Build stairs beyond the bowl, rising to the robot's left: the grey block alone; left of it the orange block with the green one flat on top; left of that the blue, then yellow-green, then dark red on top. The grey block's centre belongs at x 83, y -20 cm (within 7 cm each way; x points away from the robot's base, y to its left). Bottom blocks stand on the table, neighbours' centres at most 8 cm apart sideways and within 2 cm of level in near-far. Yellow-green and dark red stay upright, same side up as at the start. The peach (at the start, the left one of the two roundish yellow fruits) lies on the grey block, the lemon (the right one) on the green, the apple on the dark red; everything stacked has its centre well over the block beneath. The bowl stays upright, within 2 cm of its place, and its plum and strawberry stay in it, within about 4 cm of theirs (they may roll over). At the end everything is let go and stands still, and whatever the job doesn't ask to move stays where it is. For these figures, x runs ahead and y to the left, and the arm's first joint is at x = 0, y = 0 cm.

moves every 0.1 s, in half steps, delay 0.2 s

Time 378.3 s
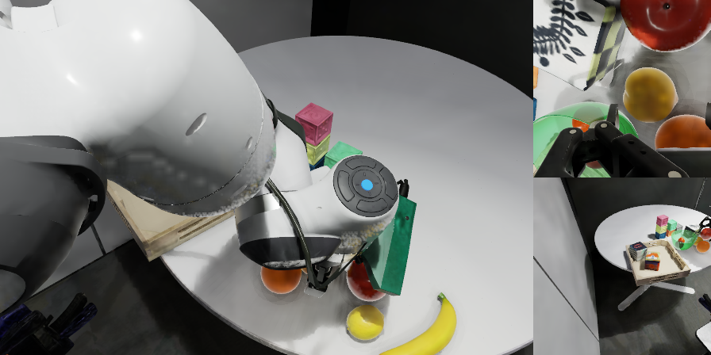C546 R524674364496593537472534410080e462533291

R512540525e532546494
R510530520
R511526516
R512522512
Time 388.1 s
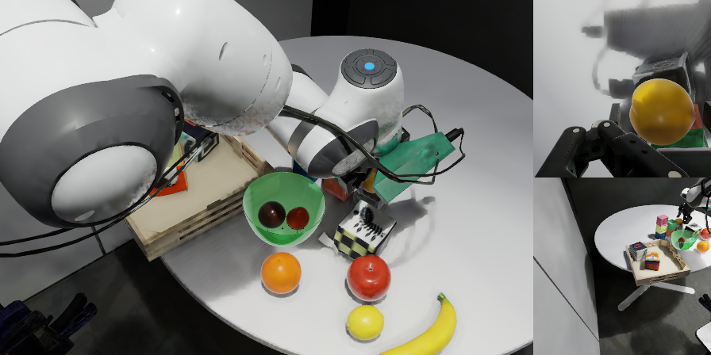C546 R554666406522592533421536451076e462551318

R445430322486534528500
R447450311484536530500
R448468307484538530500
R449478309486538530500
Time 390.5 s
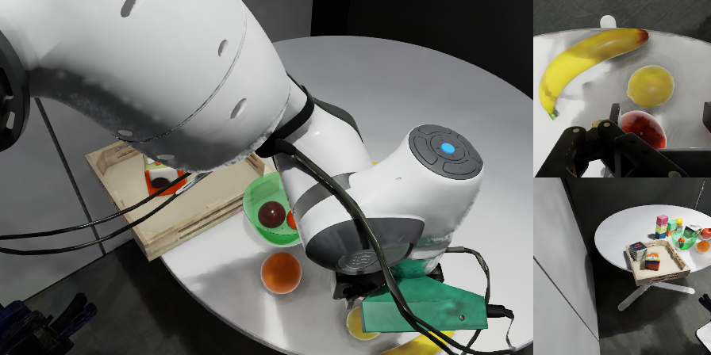C546 R542663337499599510400500497076e455526298

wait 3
R504528509
R509554518
R510580520
R514596521
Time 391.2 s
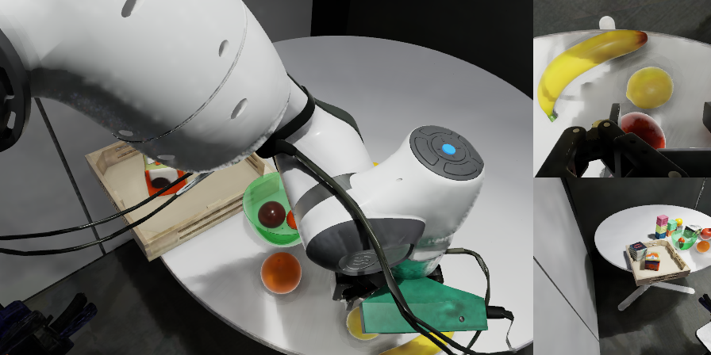C546 R542664337499599510400499497076e456527298

R517594518
R518584514
R518566512
R518552512
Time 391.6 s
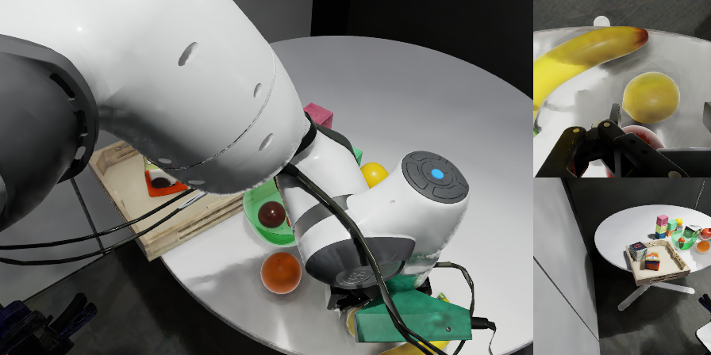C546 R541676339497600509400497496076e460533301

R518538512
R516530511
R509516506
R502506500
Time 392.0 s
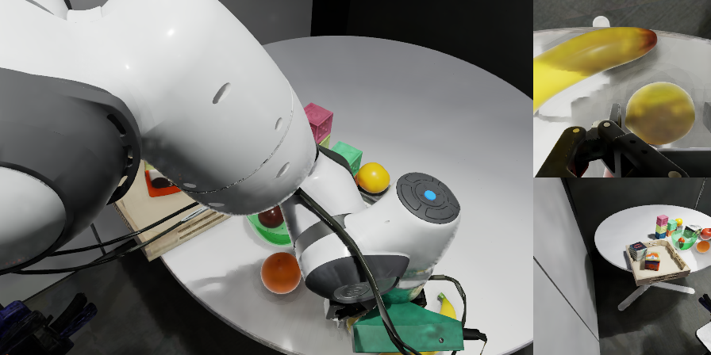C546 R541683339497600509400497497076e464539302

hold
hold
hold
hold
hold
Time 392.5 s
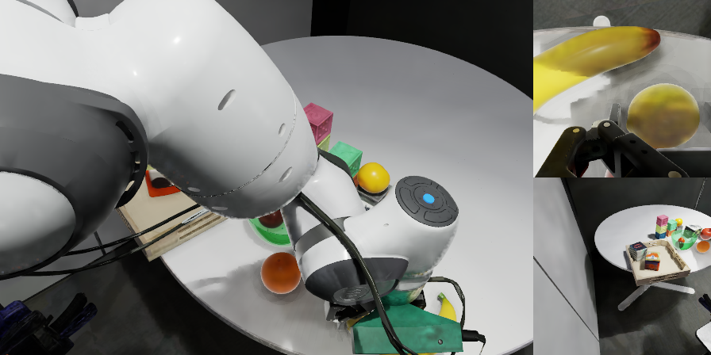C546 R542684340497600509400497497076e464540302

hold
hold
R498496502
R498496502
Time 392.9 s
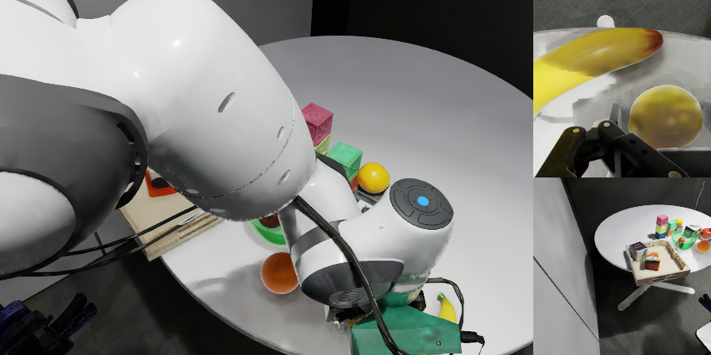C546 R542685339499600510400499497076e464540302

R500494502
R498496502
R500496500
R498496498
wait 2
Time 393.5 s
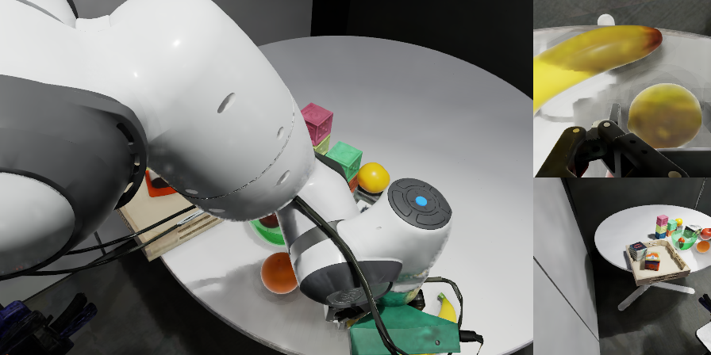C546 R542685340499599510400500497076e464539302

hold
hold
hold
hold
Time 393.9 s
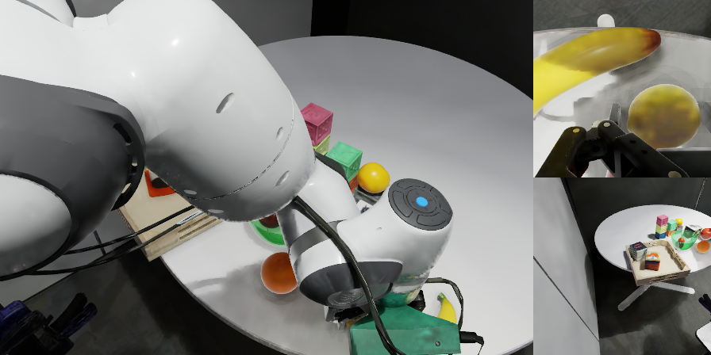C546 R542684340499599510400500497076e464539302

hold
R500500500500498502460
R500500500500498502460
R500500500500498502460
R500500500500498502460
R500502500500498502460
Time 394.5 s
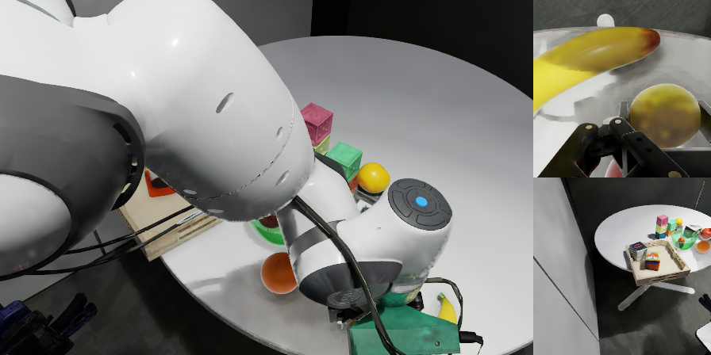C546 R542684340499599510400500497060e464539302

R500502500500498502460
R500502500500498502460
hold
hold
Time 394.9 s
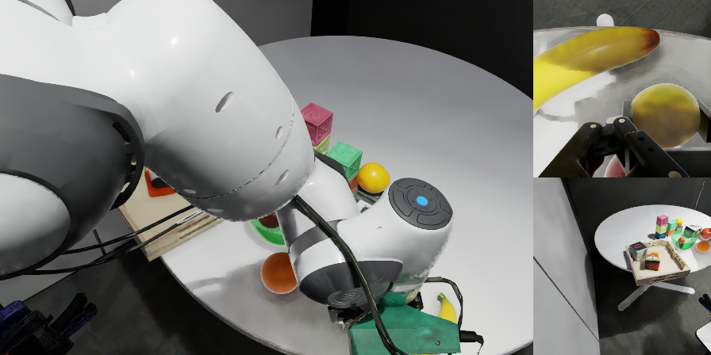C546 R541684340499599510400499496057e464539302

R504502501
R504502501
R498478500
R493454497
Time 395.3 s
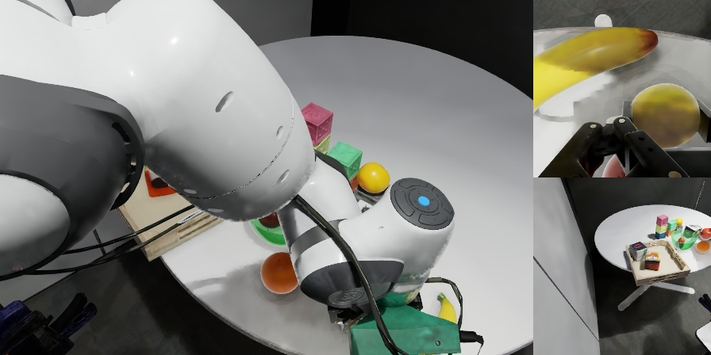C546 R541684339498599510400498496057e464538302

R492414500500502498490
R489380502
R488346520498504500490
R487328536498506500490
R484334570498508500490
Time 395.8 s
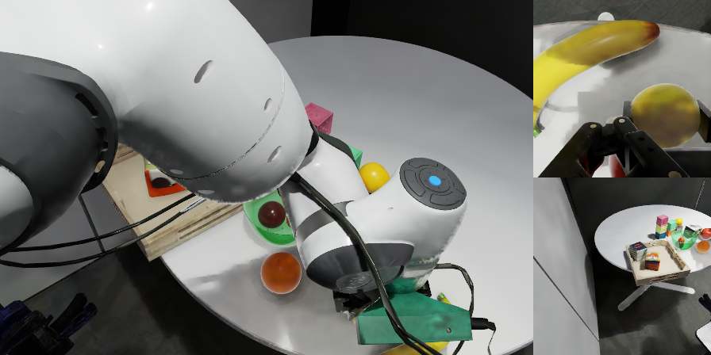C546 R543674341498599511400499495057e460534301

R483350599496510499490
R483386629496510499490
R488416648494510499490
R491450661494510499490
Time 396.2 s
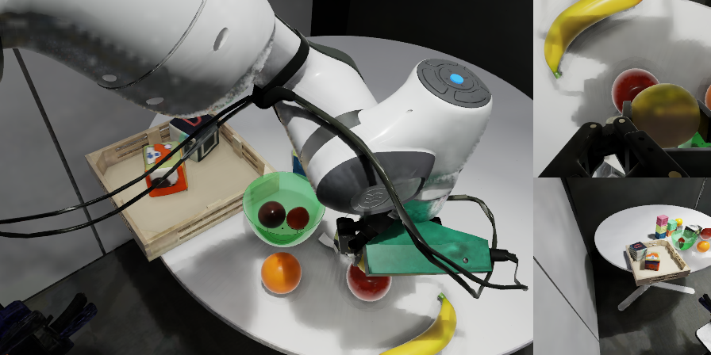C546 R542649352498599512400498496057e451524301

R498474669494512497490
R507496676496512497490
R512512682496512497490
R519530685496512499490
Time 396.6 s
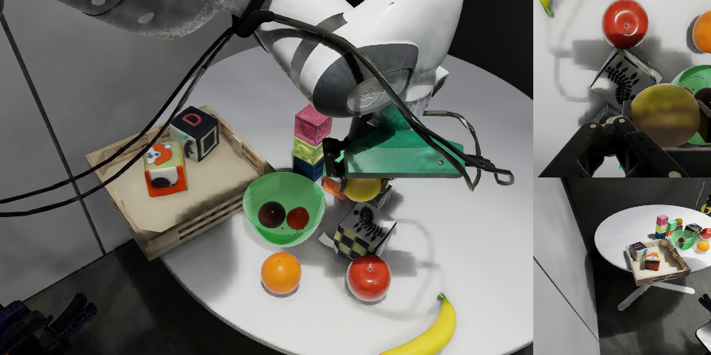C546 R538637376498599512400498498057e448524308

R523540688494512497490
R526564670494510497490
R526584652494510497490
R529594605497510495490
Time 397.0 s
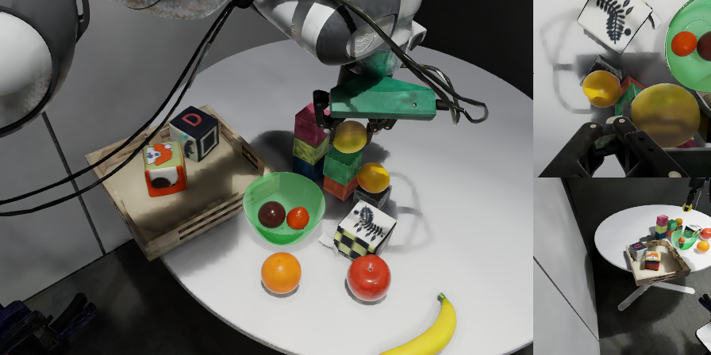C546 R536638402497599511400497501057e452536319

R530594565497510495490
R530576534497508493490
R524554521497506493490
R519534518497506493490
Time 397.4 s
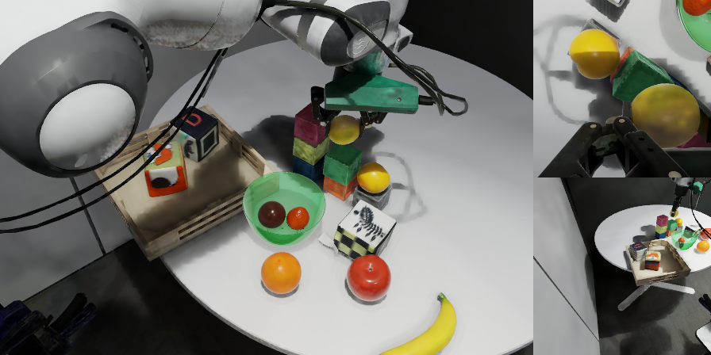C546 R537650416496599511400496503057e456552328

R513526515497506493490
R504516509497506493490
R498512502497504493490
R498508502497504493490
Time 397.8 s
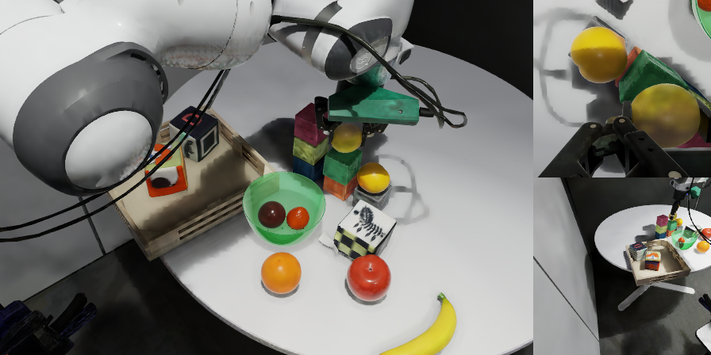C546 R539655417497599511400496503057e457558330

R497508504497504493490
R497508504497504493490
R497508504497504493490
R497508504497504493490
R497508504497504493490
R497508504497504493490
R496506501497504495490
hold
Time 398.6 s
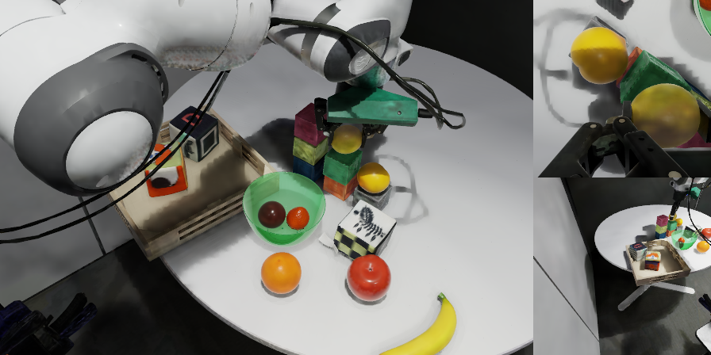C546 R539656418498599511400497504057e457558330

R501496496
R503494494
R503494496
R500498498
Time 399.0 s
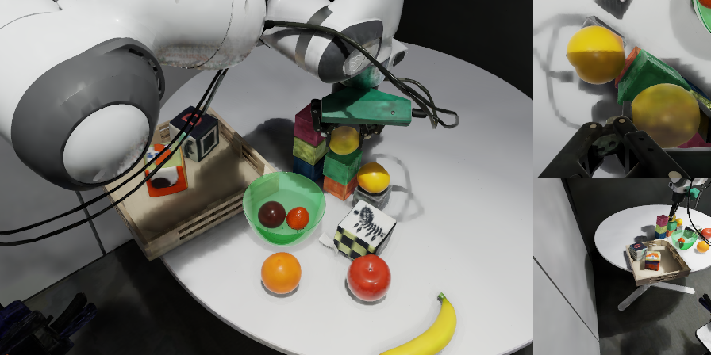C546 R538656418500600510400499506057e456558331

hold
R496502499
hold
hold
hold
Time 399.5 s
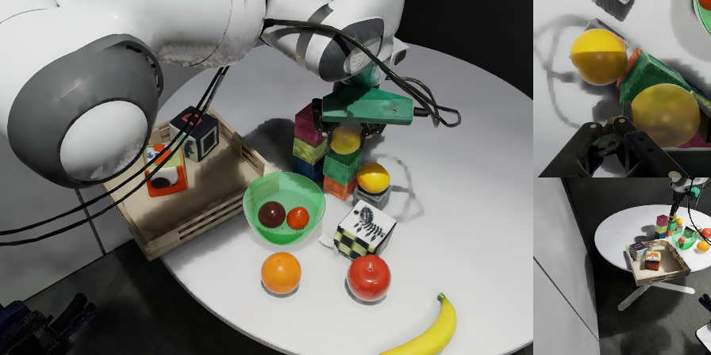C546 R539656417500600510400499506057e456557330

hold
R500504502
R500510502
R500512502
R500512502
R501510504502500500514
R503508505502500500512
R503506505502500500512
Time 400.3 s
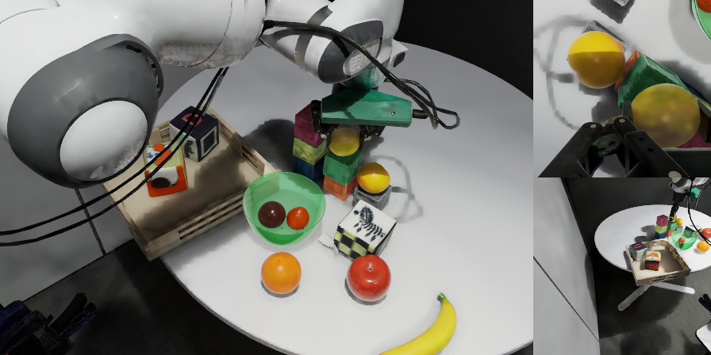C546 R538657417499600509400499506057e456557330

R503506505502500500505
R503506505
R503506505
R503506505
